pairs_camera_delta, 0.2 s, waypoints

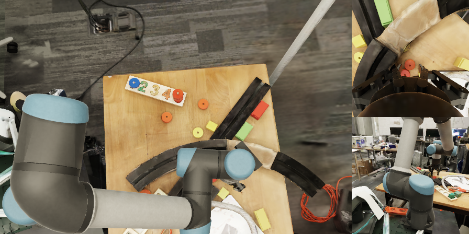R 158 188 1135, 0 25 97, 62 76 -20, 50. Camera 1181, 0 -25 -97

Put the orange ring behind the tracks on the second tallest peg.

position x=-1 y=+2 z=+11 rotation rx=+0.0 ry=+0.1 rz=+0.0 grip=+1
